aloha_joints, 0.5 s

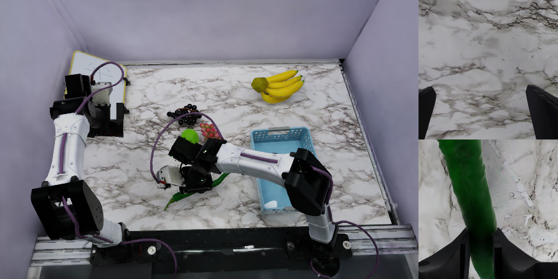R joints 62 115 91 -52 -12 -38, 180 67 66, -8 31 -95, 98 21 -1, 21. L joints 10 87 80 -56 6 10, 333 355 173, 45 -2 -89, -3 -100 1, 89. Camera -145 47 964, 49 -2 -87, -3 -100 0
[0.179, 1.523, 1.390, -0.971, 0.108, 0.175, 1.00, 1.088, 2.014, 1.592, -0.901, -0.209, -0.667, 0.24]

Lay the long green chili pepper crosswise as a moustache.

[0.179, 1.523, 1.390, -0.971, 0.108, 0.175, 1.00, 0.919, 2.092, 1.687, -0.885, -0.175, -0.545, 0.00]
